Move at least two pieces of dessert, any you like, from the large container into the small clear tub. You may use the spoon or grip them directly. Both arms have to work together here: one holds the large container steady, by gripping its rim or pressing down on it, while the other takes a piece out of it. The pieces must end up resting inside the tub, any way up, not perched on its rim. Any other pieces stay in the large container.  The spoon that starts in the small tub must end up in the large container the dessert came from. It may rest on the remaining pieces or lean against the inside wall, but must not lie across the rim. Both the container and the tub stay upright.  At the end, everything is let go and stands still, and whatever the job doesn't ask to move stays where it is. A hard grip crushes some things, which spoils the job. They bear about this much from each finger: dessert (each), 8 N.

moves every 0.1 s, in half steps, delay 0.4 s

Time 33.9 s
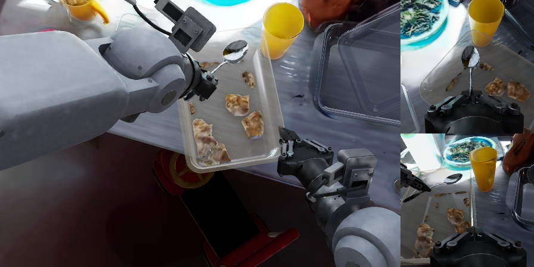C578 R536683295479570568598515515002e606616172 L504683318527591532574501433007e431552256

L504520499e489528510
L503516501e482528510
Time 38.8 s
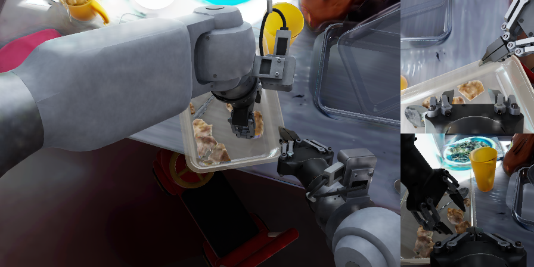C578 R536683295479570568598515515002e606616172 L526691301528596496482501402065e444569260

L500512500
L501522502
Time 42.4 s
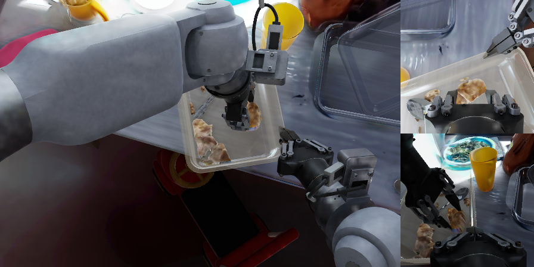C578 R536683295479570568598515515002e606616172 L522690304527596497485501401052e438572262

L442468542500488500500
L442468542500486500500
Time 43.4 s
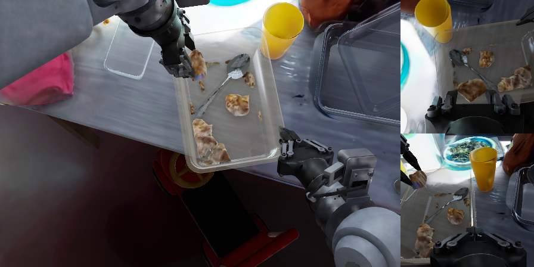C578 R536683295479570568598515515002e606616172 L495675324527596502505500400052e422563260

L437504544500486500500e494502500
L440516541500488500500e499508503
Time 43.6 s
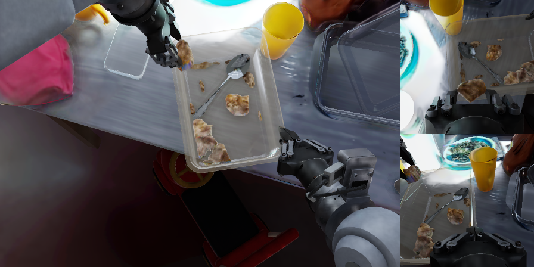C578 R536683295479570568598515515002e606616172 L489674328527596503510500400052e420564260

L446524539501490502500
L455528530501490502500
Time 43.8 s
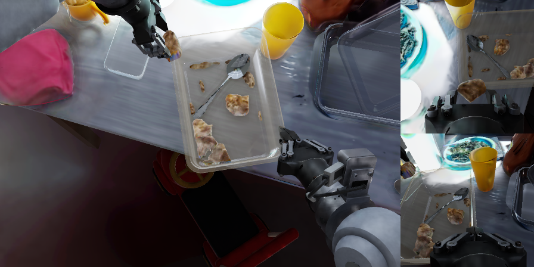C578 R536683295479570568598515515002e606616172 L484674332527596504514500401052e418564260

L472516518500494500500
L482518510
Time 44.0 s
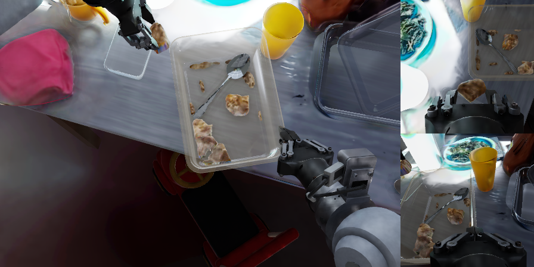C578 R536683295479570568598515515002e606616172 L478674336527596505519500402052e418565261

L488522508500498500500
L487528504
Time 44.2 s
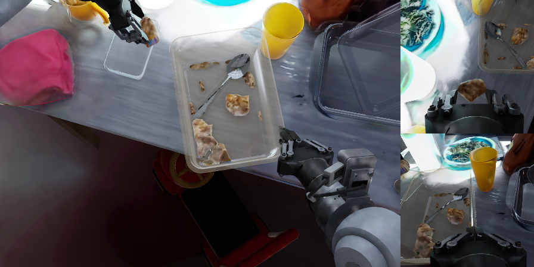C578 R536683295479570568598515515002e606616172 L473677340527596506522500402052e418567261

L489520506500496500500
L491516505
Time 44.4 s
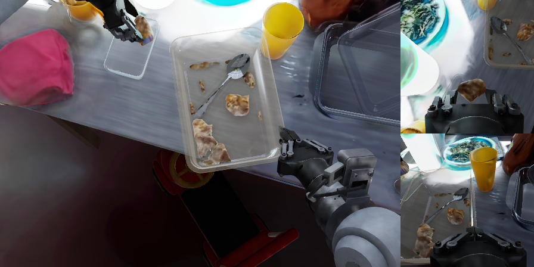C578 R536683295479570568598515515002e606616172 L471679341526596507524500403052e417569261

L491514505e509504501
L491514505e511502501
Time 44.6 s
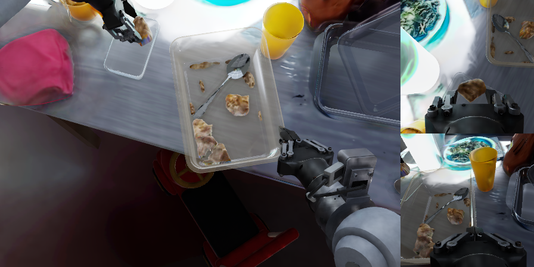C578 R536683295479570568598515515002e606616172 L470681342526596507524500403052e418571262

L487514506
L491514505
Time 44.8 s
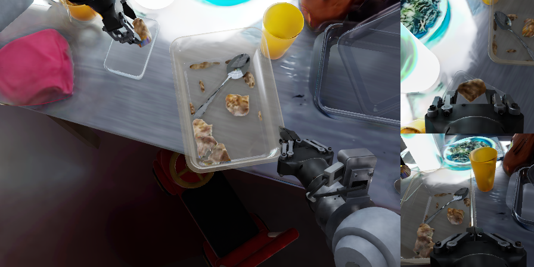C578 R536683295479570568598515515002e606616172 L470683342526596507525500403052e418572262

L495508504
hold
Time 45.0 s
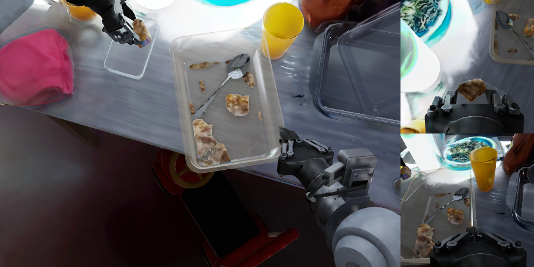C578 R536683295479570568598515515002e606616172 L469684343527596507526500403052e418572262

hold
hold
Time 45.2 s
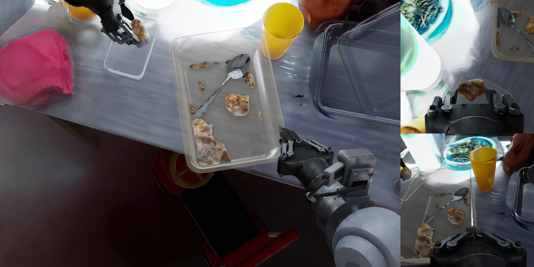C578 R536683295479570568598515515002e606616172 L468686343526596507526500403052e419573263

hold
L500508500
